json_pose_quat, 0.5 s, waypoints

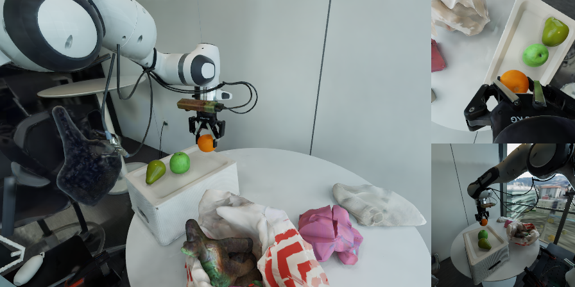R 662 181 248, -16 -1 -99, -33 94 5, 71. Camera 196 -383 596, 61 67 -43, 71 -70 -8
{"arm": {"position": [0.662, 0.181, 0.248], "rotation": [0.078, 0.167, -0.983, -0.010], "gripper": 0.071}}

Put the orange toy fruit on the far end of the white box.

{"arm": {"position": [0.663, 0.231, 0.207], "rotation": [0.086, 0.165, -0.982, -0.015], "gripper": 0.031}}
